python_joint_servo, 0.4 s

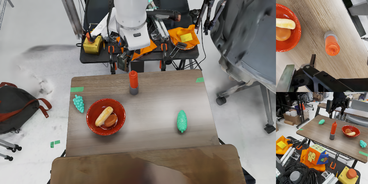R joints -11 1 10 -138 -3 141 -61, 496 -10 215, 2 -2 -100, -88 47 -2, 88. Camera 949 9 862, -45 0 -89, 1 100 0
arm.servo_j([-0.198, 0.018, 0.183, -2.407, -0.044, 2.457, -1.068])
arm.gripper.move(0.088)

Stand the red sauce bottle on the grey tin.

arm.servo_j([-0.191, -0.106, 0.185, -2.483, 0.014, 2.387, -1.117])
